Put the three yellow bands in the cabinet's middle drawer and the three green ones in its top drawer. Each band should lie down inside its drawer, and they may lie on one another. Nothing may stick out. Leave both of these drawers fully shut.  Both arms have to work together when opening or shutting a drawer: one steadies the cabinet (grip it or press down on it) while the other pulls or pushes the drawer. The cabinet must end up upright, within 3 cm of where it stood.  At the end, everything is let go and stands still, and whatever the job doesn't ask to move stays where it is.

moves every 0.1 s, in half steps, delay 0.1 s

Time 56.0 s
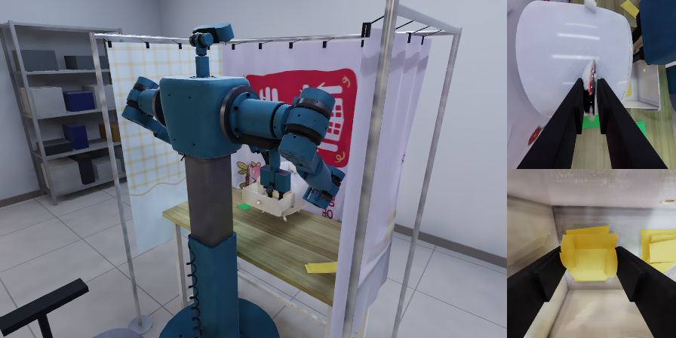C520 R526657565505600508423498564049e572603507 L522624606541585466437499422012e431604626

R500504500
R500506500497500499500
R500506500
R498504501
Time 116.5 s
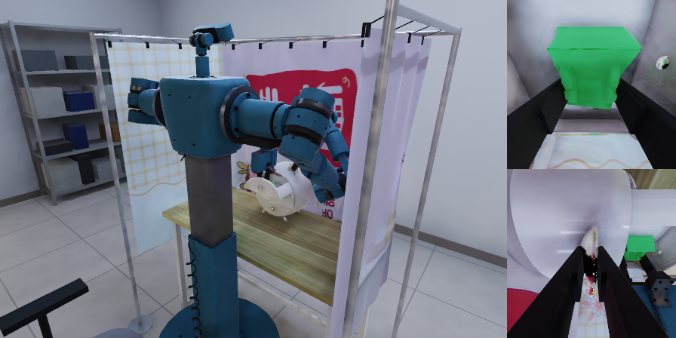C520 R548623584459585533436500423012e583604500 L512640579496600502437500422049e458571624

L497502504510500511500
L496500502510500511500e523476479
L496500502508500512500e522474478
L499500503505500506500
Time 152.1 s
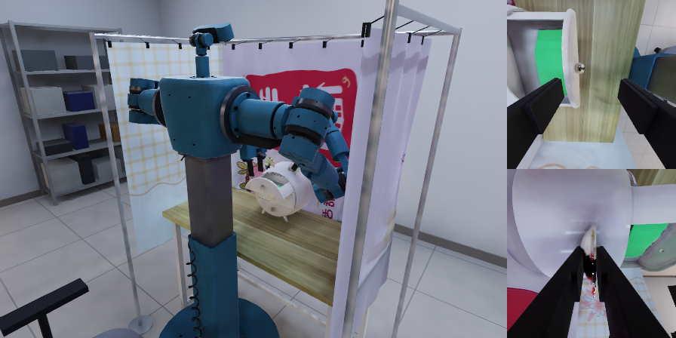C520 R548623584459585534437500423012e583604500 L504620559512599492441500419060e458567626

L479514490495500494500e483514515
L484518495
L486524494498500496500
L486524494497500495500
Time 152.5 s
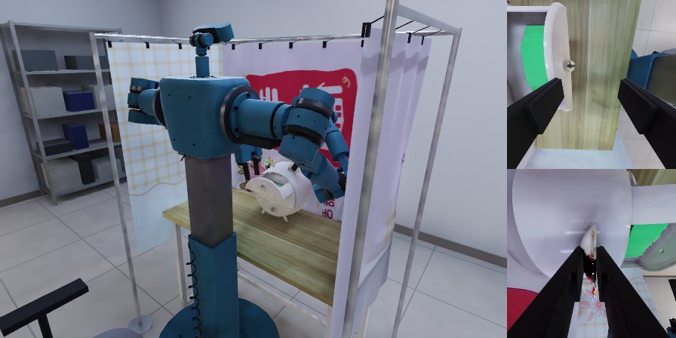C520 R548623584459585534437500423012e583604500 L500624557516598489441500419060e454571628

L486524494
L491526496
L496528497e486536494
L497528499e485538492
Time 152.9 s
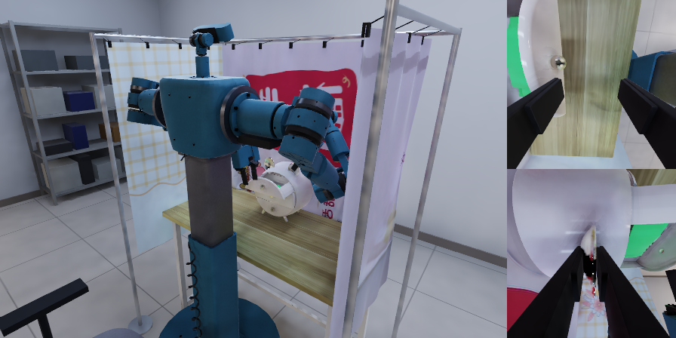C520 R548623584459585534437500423012e583604500 L498629556518598488441501419060e451577629

L496528497
L504522509502500499500
L513516516506500499500
L513514518506498499500
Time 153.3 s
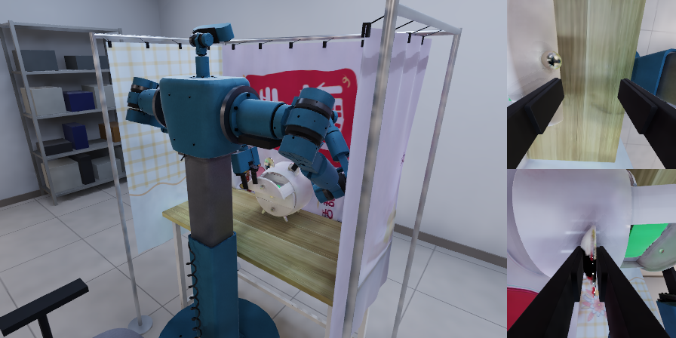C520 R548623584459585534437500423012e583604500 L499634558518598489441502419060e449582627

L513512518506498499500e499512494
L514508520509500500500e503510492
L514506520509500500500
L515504521508498498500
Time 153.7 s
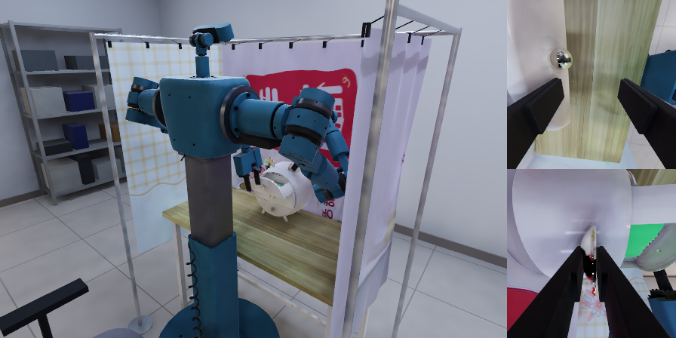C520 R548623584459585534437500423012e583604500 L501636561519598494442506419060e449583626

L515502521508498498500
L515502521508500498500
L518502522508500498500
L518504522509498500500
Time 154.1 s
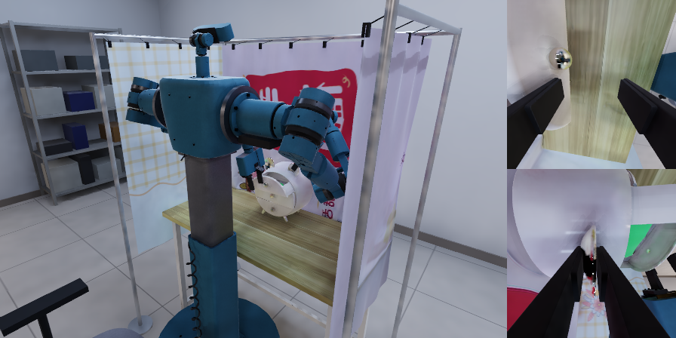C520 R548623584459585534437500423012e583604500 L505637566520598501443512419060e451582626

L515504521509498500500e504504491
L514502520506500499500e502506495
L513502516504500500500
L513502516
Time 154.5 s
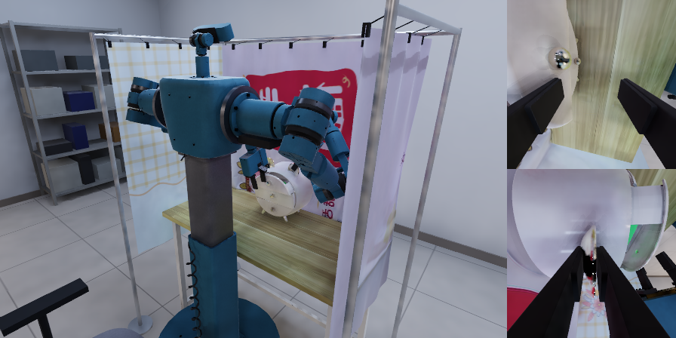C520 R548623584459585534437500423012e583604500 L508638571520598507444517419060e452581625

L512502514504500500500
L509500513
L508500512504500498500
L507500510
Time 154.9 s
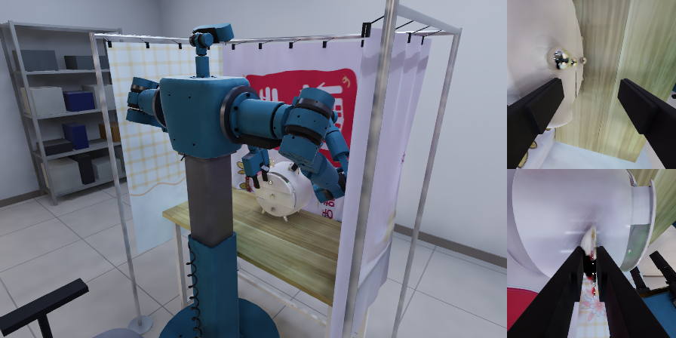C520 R548623584459585534437500423012e583604500 L511638574520597510444520419060e452580625

L507500510
L507500510
L504500509
L504500507
